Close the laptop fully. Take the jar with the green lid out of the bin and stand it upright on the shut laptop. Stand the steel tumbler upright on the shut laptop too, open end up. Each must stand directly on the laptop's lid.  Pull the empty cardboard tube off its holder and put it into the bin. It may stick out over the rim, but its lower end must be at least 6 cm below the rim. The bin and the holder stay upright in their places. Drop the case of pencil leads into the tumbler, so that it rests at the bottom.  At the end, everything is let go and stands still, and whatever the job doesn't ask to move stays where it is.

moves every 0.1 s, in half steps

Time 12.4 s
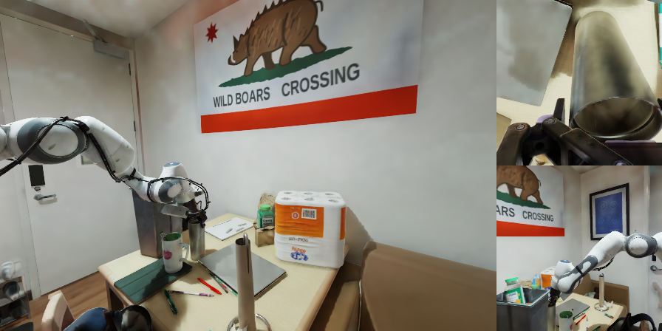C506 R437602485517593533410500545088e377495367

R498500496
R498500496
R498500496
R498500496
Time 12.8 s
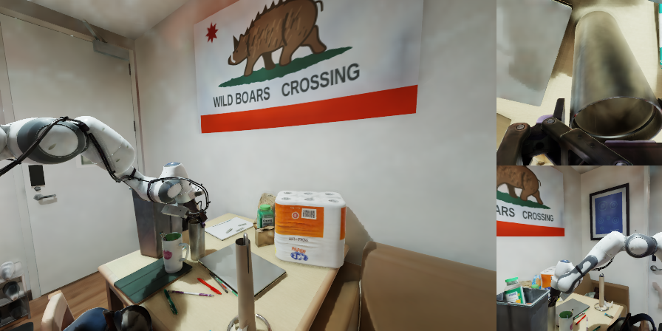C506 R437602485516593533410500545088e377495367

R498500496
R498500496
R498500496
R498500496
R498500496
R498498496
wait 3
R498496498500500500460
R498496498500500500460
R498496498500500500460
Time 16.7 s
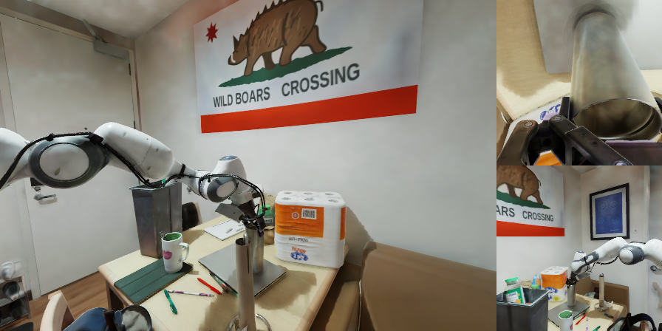C506 R508594448526593525433499574080e401507358

R519516519
R519510517
R519508517
R519506517
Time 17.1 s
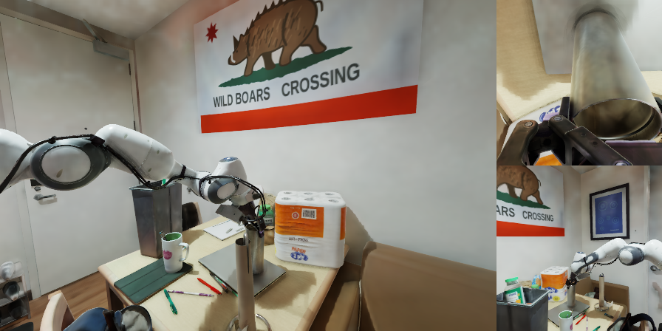C506 R509595449526593525433499574080e401508358

R519506517
R517504515
R515498513
R510498507
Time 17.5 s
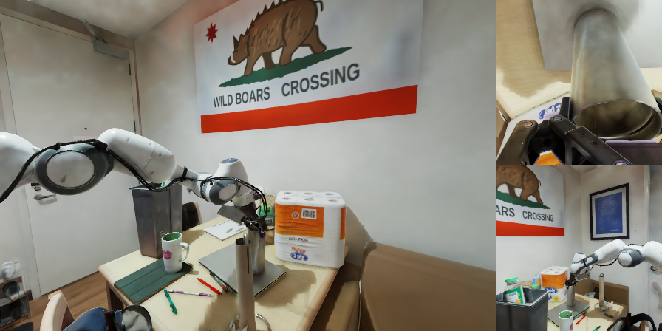C506 R510596450527593526433499574080e402511359

R504498504
hold
hold
R496498498
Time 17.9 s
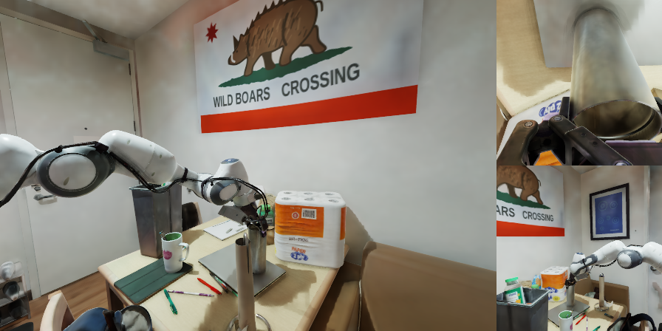C506 R511596451528592526433500574080e402512360

R496498498
R496498498
R496498498
R496498498
R496498498
R496498498
R496498498
R496498498
R498498498
R498498498
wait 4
R498498498500500500514
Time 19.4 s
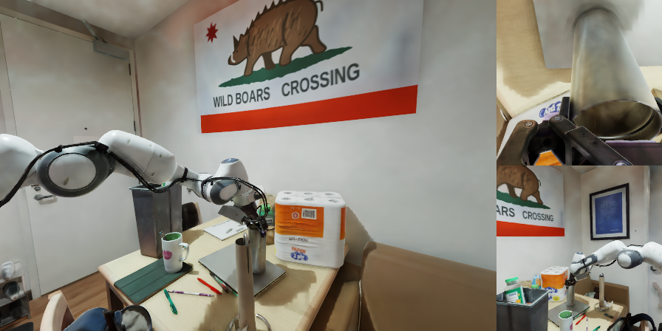C506 R511596451528593525433500574080e402512360

R498498498500500500509
R498498498500500498509
R498498498500500500505
R494490494
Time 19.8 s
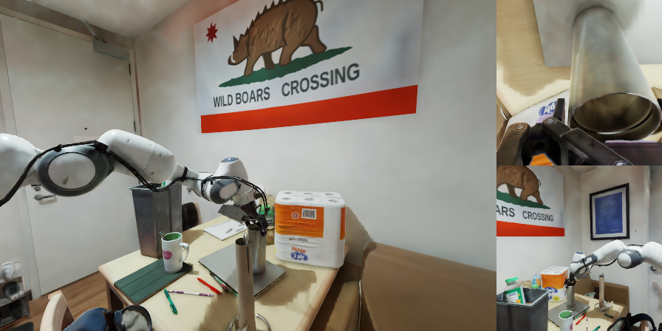C506 R511595451528592526433500574088e402512360

R491482489
R477448483
R463418478
R429392493500494502500
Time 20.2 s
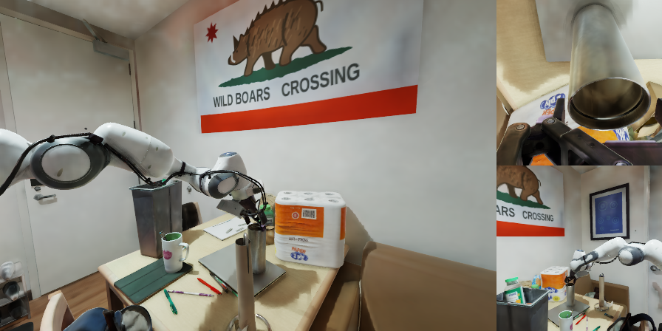C506 R510590451528592526433499574088e401508359

R398378509500490502500
R372382532500484504500
R355392548500480504500
R351402558500478504500
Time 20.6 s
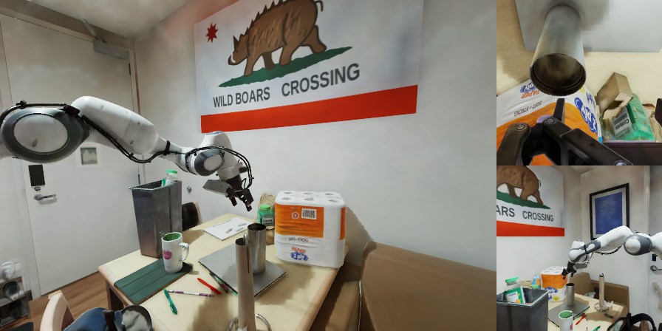C506 R493568457525592530428497569088e391493355

R354408562502478502500
R360410561502478502500
R364410561502478500500
R364412563502478500500
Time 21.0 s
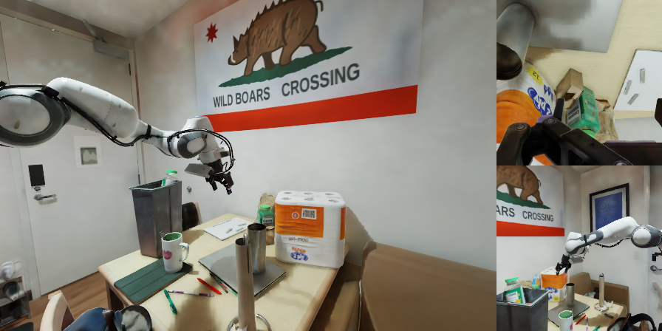C506 R473555467520592534422494562088e382485354

R366412565504478498500
R364418567504478498500
R366422569504478498500
R364426571504478496500
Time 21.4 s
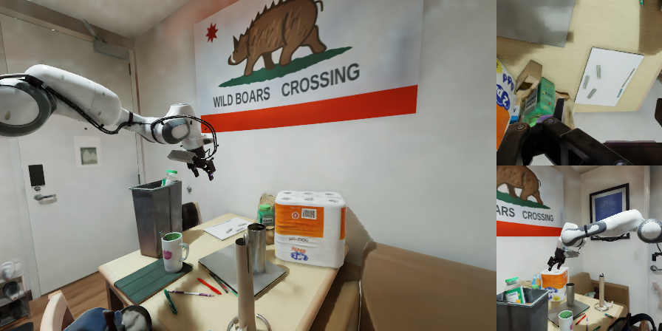C506 R451541479514591539415491552088e375480352

R366428573504480496500
R367432577506480496500
R367432581506480496500
R373438582506480494500
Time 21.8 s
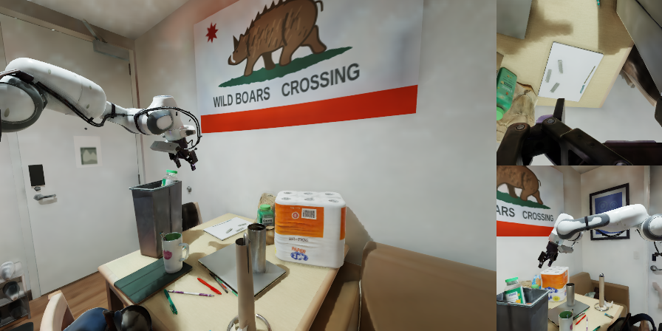C506 R427531489508590543410489542088e369477352

R377444582506482494500
R389452577508484493500
R401460575508486495500
R422470567506488496500
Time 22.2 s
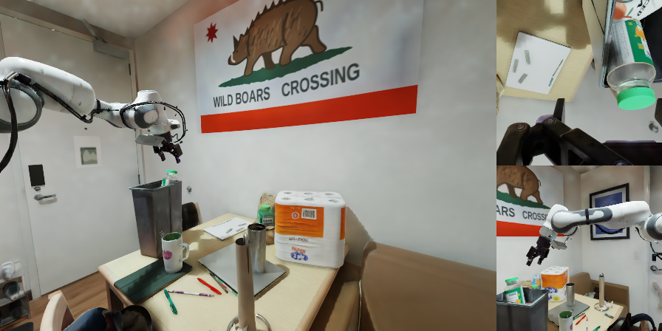C506 R403522499504589546406488531088e364477354

R438478564506490496500
R458484559506492494500
R471490554506494494500
R485496547504496496500
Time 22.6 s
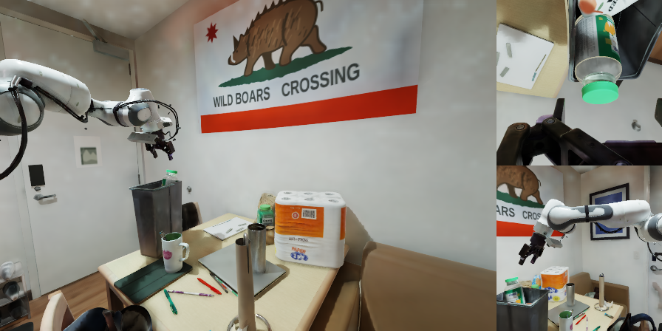C506 R392519504502588548404488526088e361478356

R495498542
R504498536
R510498533
R514500529
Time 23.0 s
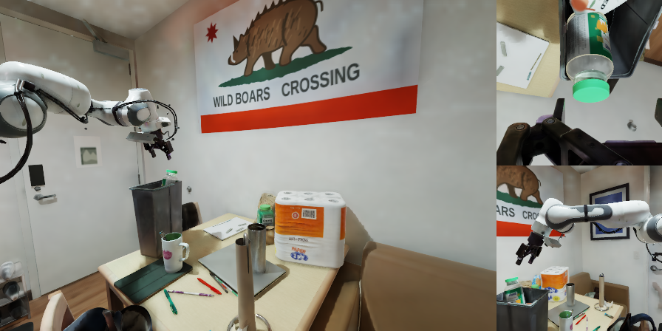C506 R390518506501588548404488525088e361479358

R516500527
R516502527
R516502525
R516502525
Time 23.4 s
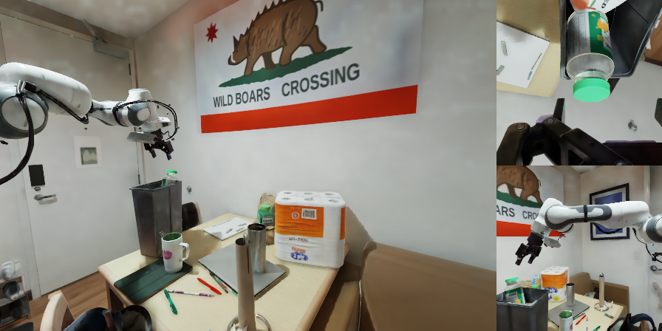C506 R390519506502588548404488525088e361480358

R514500523
R511496519
R509490511
R506488506
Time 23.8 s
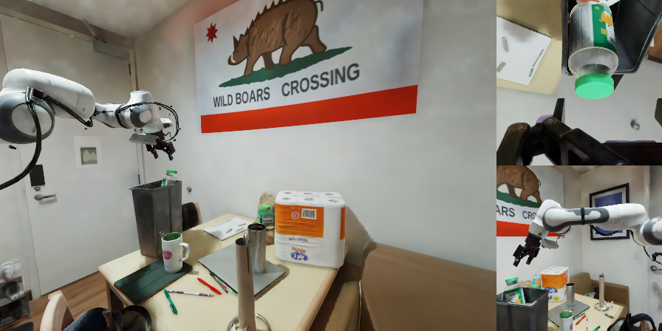C506 R391519509503587548404489526088e362482361

R504490500
R500496496
R498500494
R498504494
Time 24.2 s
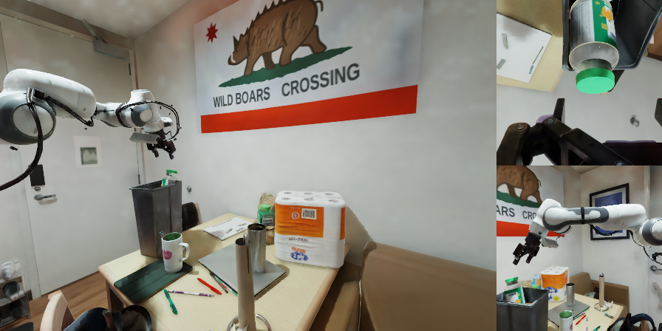C506 R392518510503587549404489526088e362483361

R498504494
R498504494
R500502496
R500502496
R500502496
R500502496
R500502496
R500502496
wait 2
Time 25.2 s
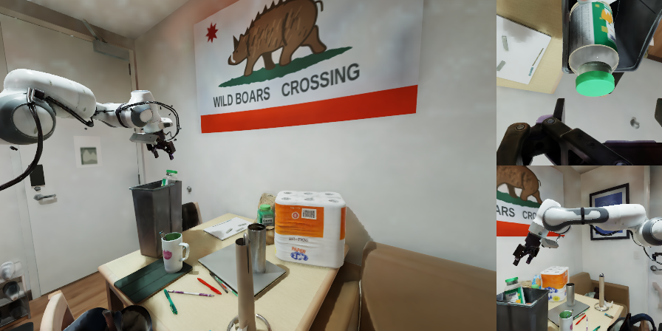C506 R392519509503587549404489526088e362483361

R500496496
R500496498
R500496498
hold
hold
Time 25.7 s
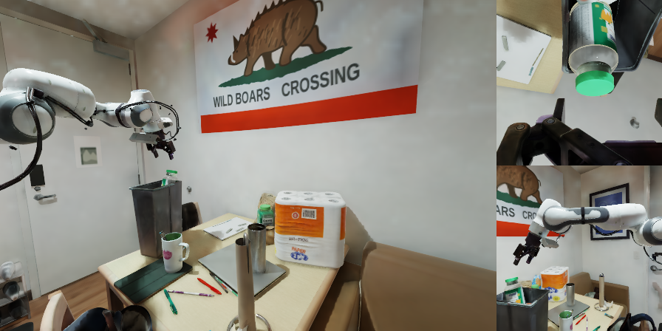C506 R392519509503587549404489526088e362482361

hold
hold
hold
hold
R503510508504500498489
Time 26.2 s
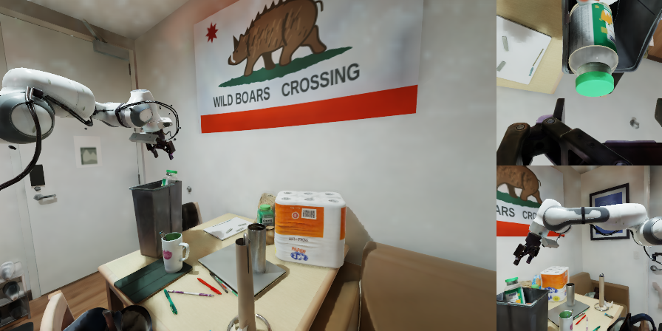C506 R392519509503587549404489526088e362482361

R505518514506500498489
R508542530512502495491
R513560543518502495500
R515572551518502495500
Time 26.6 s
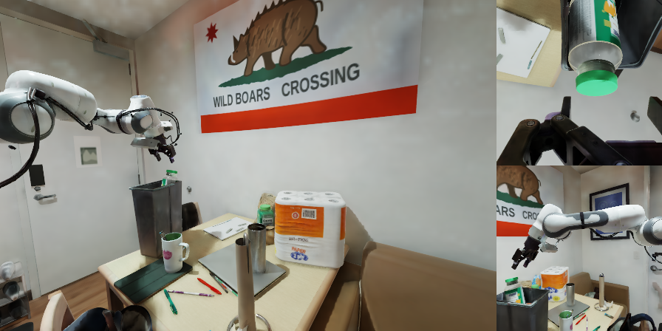C506 R392524513505584554404489526077e362482361

R515578553518502495500
R513572553512502495500
R511564553508502495500
R509550548
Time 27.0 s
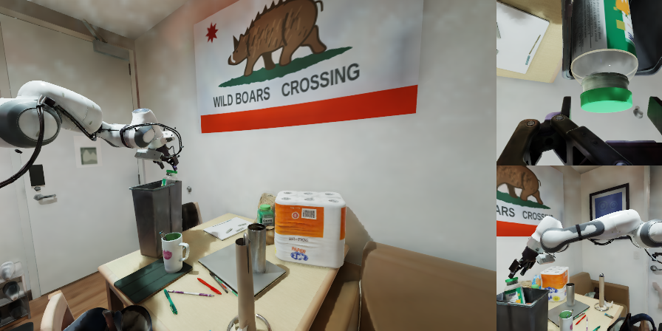C506 R394535518506581558404489526077e363485363

R507536546
R505524544
R503514542
R502508538
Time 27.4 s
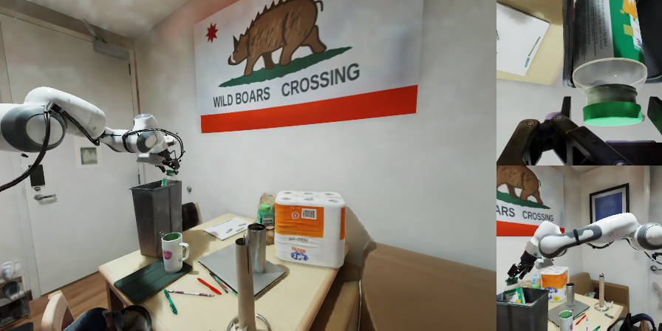C506 R395539520506581558404489526077e364487365

R502504536
R502502532
R502500530
R502500530
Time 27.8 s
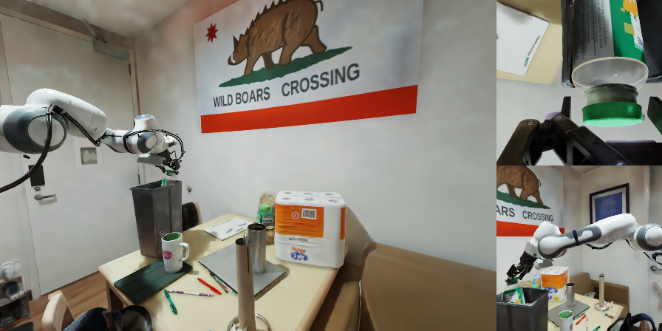C506 R395539521506581558404489525077e364488366

R502500528
R502498526
R503492522
R505484516
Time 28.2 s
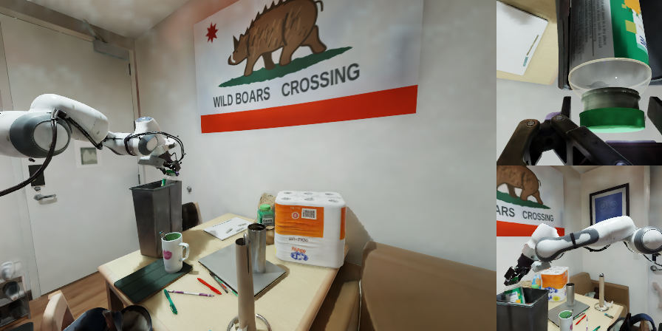C506 R394542524507581558404490526077e364491369

R505480508
R504484500
R502492496
R499500492
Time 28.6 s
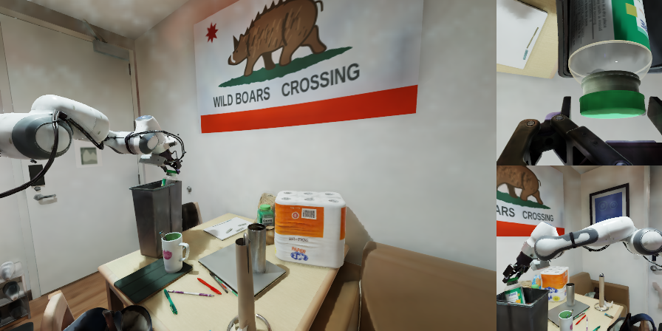C506 R395539525508580560404490526077e364492370

R497504492
R497506492
R497504492
R498502494
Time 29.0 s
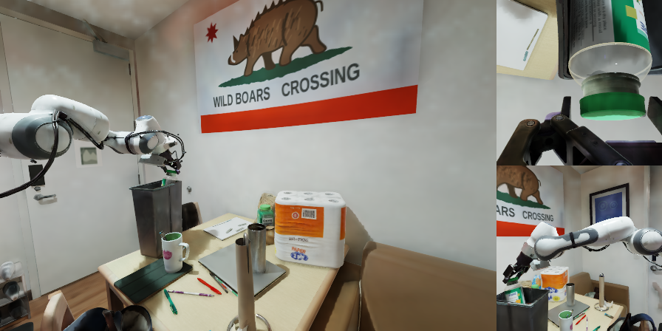C506 R395539525508580560404490526077e364492370

R500502494
R500500494
R500500496
R500500496
R500500496
R500500496
R500500496
R500500496
R500500496
R500498496
R500498496
R500498496
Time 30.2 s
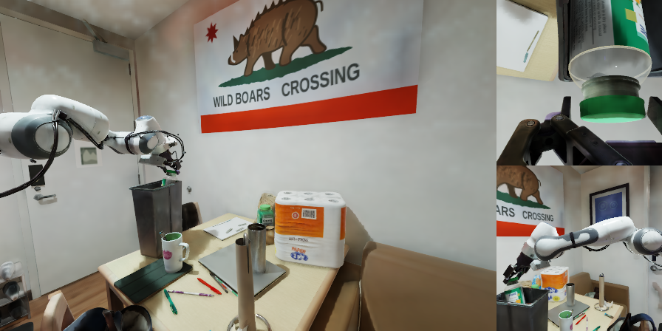C506 R395540524508580559404490526077e364491369

hold
hold
hold
hold
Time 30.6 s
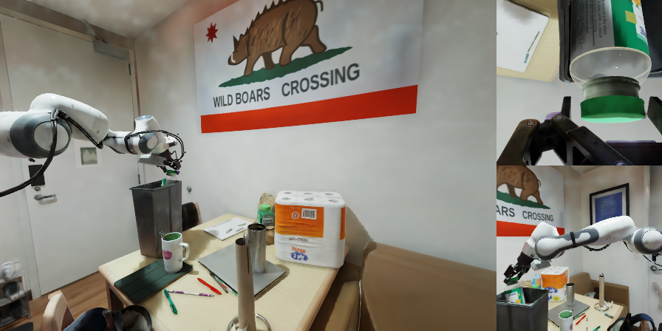C506 R395539524508580559404490526077e364491369

hold
hold
R498498504502500500460
R498498504502500500460
R498498504502500500460
